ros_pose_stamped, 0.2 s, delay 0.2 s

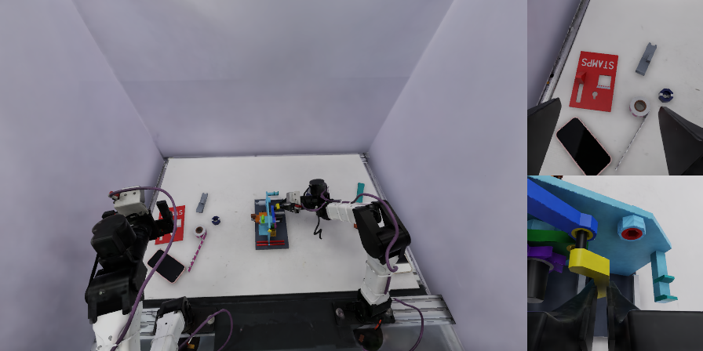R 394 -41 87, 9 97 -24, 92 1 39, 10. L 239 359 322, 91 20 -37, 21 -98 -1, 94. Camera -55 41 878, 62 -2 -79, -4 -100 0
right_pose: {position: {x: 0.3942, y: -0.0411, z: 0.0868}, orientation: {x: -0.461, y: -0.640, z: -0.531, w: 0.311}}
right_gripper: {position: 0.0102}
left_pose: {position: {x: 0.2385, y: 0.3592, z: 0.3225}, orientation: {x: -0.823, y: -0.087, z: -0.558, w: 0.063}}
left_gripper: {position: 0.0936}

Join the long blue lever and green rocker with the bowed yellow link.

right_pose: {position: {x: 0.3977, y: -0.0439, z: 0.1042}, orientation: {x: -0.485, y: -0.632, z: -0.513, w: 0.319}}
right_gripper: {position: 0.0000}
left_gripper: {position: 0.0940}
